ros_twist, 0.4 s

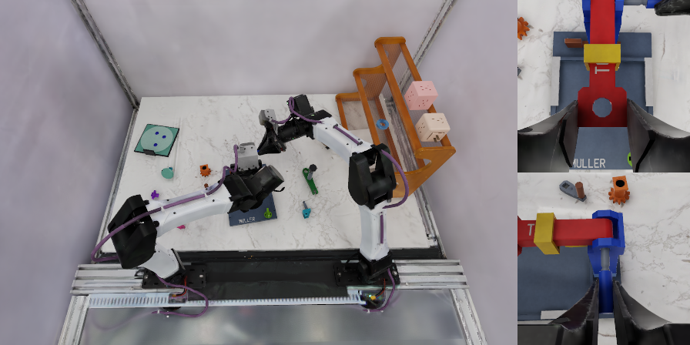R 386 25 149, -13 92 -38, 99 13 -2, 12. L 275 69 147, 82 12 -56, 16 -99 2, 41. Camera -167 28 953, 50 0 -87, -1 -100 -1

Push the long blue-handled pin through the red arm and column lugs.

right_twist: {linear: {x: 0.001, y: -0.001, z: -0.001}, angular: {x: -0.01, y: 0.01, z: -0.01}}
right_gripper: {position: 0.000}
left_twist: {linear: {x: 0.002, y: -0.003, z: 0.005}, angular: {x: -0.02, y: 0.00, z: 0.01}}
left_gripper: {position: 0.000}
